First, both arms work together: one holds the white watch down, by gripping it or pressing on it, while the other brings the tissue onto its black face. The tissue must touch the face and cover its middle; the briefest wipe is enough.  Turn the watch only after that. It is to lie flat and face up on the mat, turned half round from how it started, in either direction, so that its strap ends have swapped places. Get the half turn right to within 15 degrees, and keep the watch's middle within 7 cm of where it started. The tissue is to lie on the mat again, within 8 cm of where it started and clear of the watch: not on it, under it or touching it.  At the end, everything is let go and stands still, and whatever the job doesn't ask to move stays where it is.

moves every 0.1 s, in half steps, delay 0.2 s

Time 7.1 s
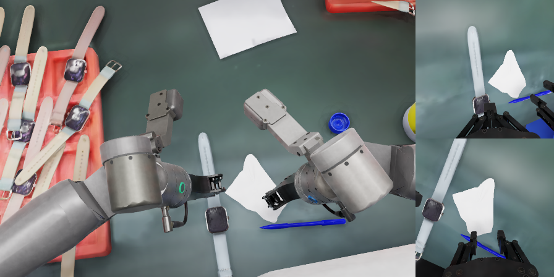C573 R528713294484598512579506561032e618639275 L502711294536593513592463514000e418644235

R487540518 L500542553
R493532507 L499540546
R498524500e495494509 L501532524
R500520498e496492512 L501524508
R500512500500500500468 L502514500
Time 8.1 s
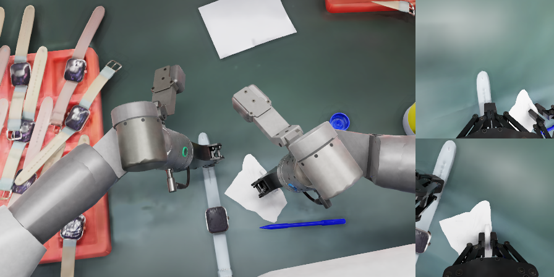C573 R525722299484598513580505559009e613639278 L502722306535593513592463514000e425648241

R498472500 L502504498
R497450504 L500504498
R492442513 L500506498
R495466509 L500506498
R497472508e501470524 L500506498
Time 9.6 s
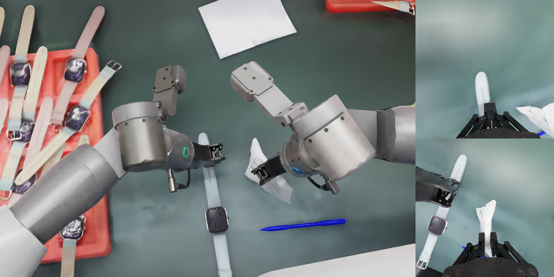C573 R524705300484598512580506559009e614627287 L502722306536592513592463513000e425648241

Re496480514 L498510498
R502496502 L498510498
L498510498
L498510498
L498510498
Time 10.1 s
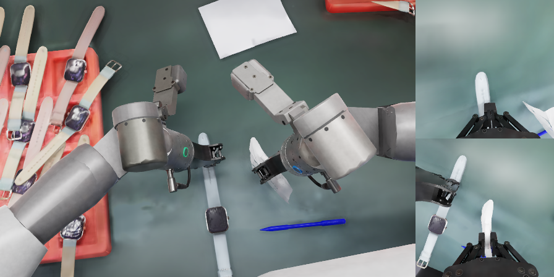C573 R524705300484598512580505559009e613624288 L502722306536592513592463513000e425648241

L498510498
L498510498
L498510498
L498510498
L498510498
L498510498
L498510498
R501498492499506506492 L498510498
R503496482496512512492 L498510498
R508494471493518519492 L498510498
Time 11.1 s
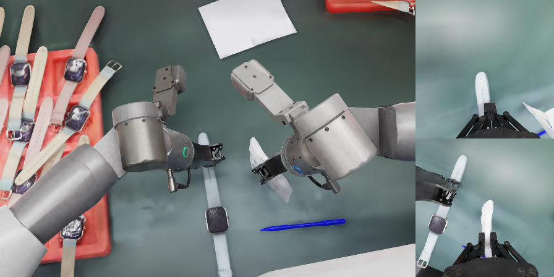C573 R524704300484598512581506559009e615624288 L502722306536592513592463513000e425648241

R511490465492524525492 L498510498
R512490459492526527492 L498510498
R510490457492526527492 L498510498
R491492452490526525492 L498510498
R471492449490524525492 L498510498
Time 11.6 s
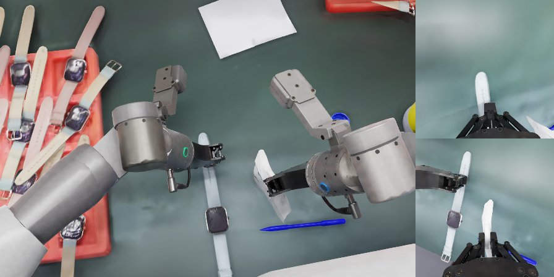C573 R525702292464592512587529539009e625625279 L502722306536592513592463513000e425648241

R447494460494512515492 L498510498
R437500473 L498510498
R426500481 L498510498
R451502489 L498510498
R451502489 L498510498
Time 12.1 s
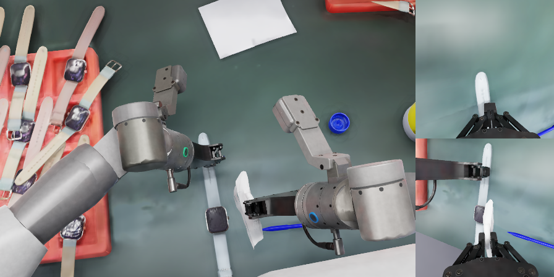C573 R512700283455588513587540528009e623631277 L502722306536592513592463513000e425648241

R439504487 L498510498
R426502481 L498510498
R453502487 L498510498
R475530492 L498510498
R484560496 L498510498
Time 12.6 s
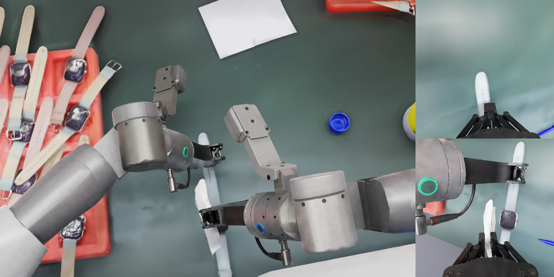C573 R498700280454588513587541528009e610638281 L502722306536592513592463513000e425648241

R514566498496500489492 L498510498
R540554502495500481492 L498510498
R531532507498502486492 L498510498
R529522506496500485492 L498510498
R533520507495500481492 L498510498
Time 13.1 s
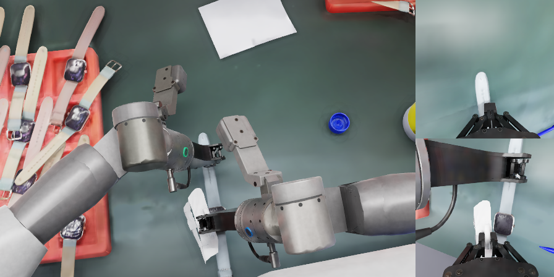C573 R501712280462592511590534527009e606640281 L502722306536592513592463513000e425648241

R531516513496500483492e489484521 L498510498
R521512509498500488492e489482521 L498510498
R519512509500500488492 L498510498
R516512504499500490492 L498510498
R512512504497500490492 L498510498
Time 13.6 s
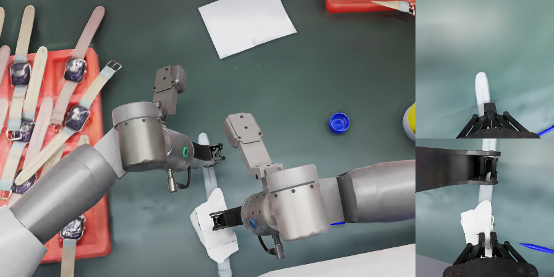C573 R508716281474596507594523526009e605638284 L502722306536592513592463513000e425648241

R512510504497500490492 L498510498
R511508506499500492492e488486516 L498510498
R513510506499500492492e488484516 L498510498
R507506507501500494492 L498510498
R504502503 L498510498
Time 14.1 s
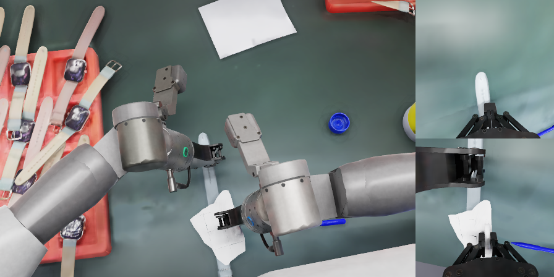C573 R511719281481598505595517525009e602637286 L502722306536592513592463513000e425648241

L498510498
L498510498
L498510498
L498510498
L498510498
L498510498
L498510498
L498510498
L498510498
L498510498
L498510498
L498510498
R511502506 L498510498
R523504511 L498510498
R536502530502494498492 L498510498
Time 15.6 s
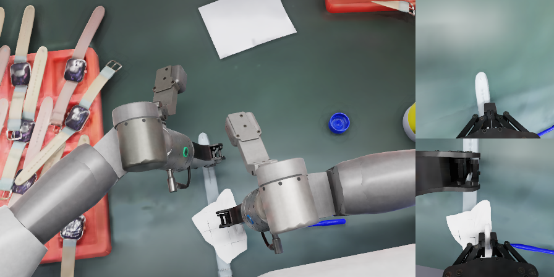C573 R512719282483598505596515525009e602636287 L502722306536592513592463513000e425648241

R546498543506486499492 L498510498
R546494557510482497492 L498498498
R546492559511478496492 L498486498
R526494542507486497492 L498486498
R531500539510482497492 L498478488499500508514
